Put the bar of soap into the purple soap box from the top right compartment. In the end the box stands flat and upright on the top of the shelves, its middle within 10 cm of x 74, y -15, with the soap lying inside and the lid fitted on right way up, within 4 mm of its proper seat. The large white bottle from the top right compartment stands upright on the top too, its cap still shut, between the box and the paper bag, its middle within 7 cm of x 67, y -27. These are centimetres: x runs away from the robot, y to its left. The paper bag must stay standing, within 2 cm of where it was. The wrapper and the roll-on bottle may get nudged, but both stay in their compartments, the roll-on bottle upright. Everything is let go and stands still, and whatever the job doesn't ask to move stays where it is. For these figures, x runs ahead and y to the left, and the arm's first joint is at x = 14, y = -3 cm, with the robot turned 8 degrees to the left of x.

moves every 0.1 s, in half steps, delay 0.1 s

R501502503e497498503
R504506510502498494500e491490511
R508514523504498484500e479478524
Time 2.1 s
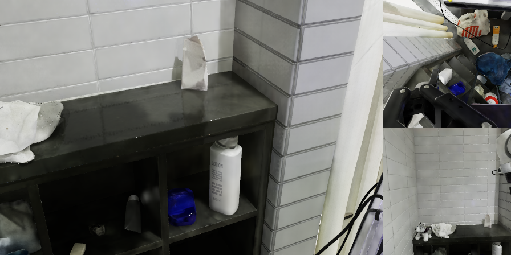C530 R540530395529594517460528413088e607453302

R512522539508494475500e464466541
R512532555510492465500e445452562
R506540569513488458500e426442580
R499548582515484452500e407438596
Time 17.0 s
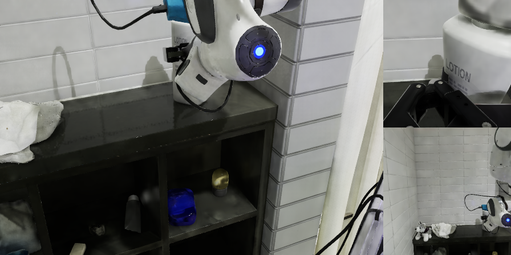C530 R499581469471533590595499530066e528456359

R500502494
R500502494
R502502494
R502502494
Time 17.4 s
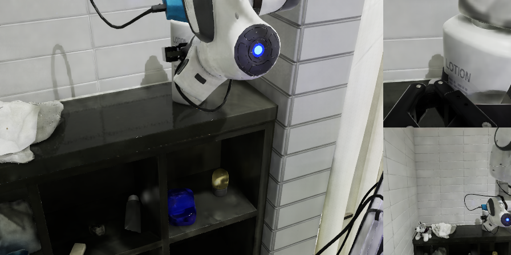C530 R499581469471534590595500531066e528456359

R504502495
R503502497
R505500498
R505500498
R505500498
R505500498
R503500497
R503500497
R503500497501500498522
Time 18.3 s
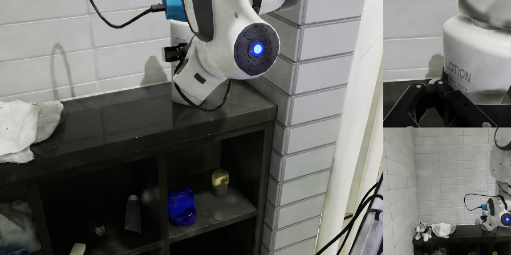C530 R499581469472534590595500530066e528456358

R503500497501500498522
R503500497501500498522
R502498501503500499514
R497492507504498502505
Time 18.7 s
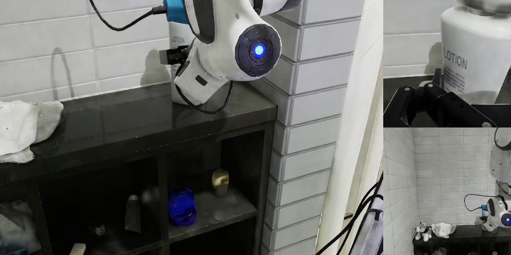C530 R500582467472535589595500530085e528456358

R496490509
R496490509
R496490509
R496492509
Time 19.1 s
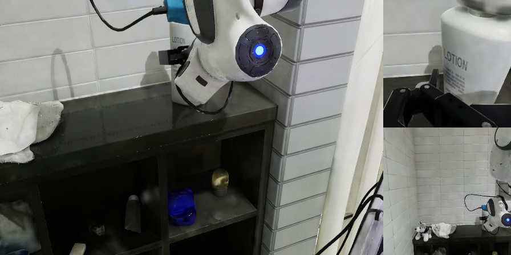C530 R500582467472535589595500530088e528456358

R497494507
R498498504
hold
R509494473
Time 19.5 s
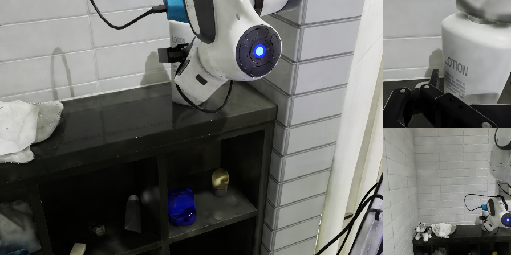C530 R499581468471533590595500530088e528456358

R518490445
R519488443
R522500425
R524510415499500497500
